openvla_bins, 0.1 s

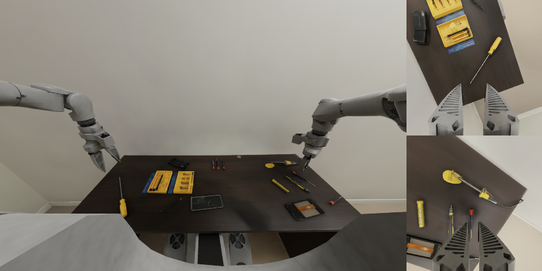R 606 195 690, 11 86 49, 84 -35 41, 26. L -497 158 613, 0 86 50, -35 47 -81, 69. Base. Camera 592, 0 -86 -50

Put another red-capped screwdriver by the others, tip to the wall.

128 135 130 127 129 129 57 128 128 128 128 128 128 147 128 128 128
